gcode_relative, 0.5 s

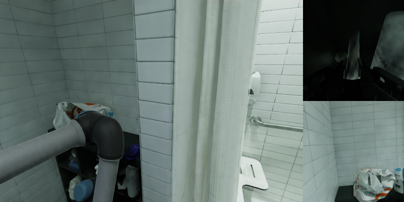R 578 -100 98, 83 -25 -49, -28 -96 0, 19. Camera -71 -427 798, 93 19 -31, 19 -98 -2

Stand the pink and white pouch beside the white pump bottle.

G91 G1 X-0.9 Y0.1 Z-3.5 A0.0 B0.2 C-0.1 S4.0
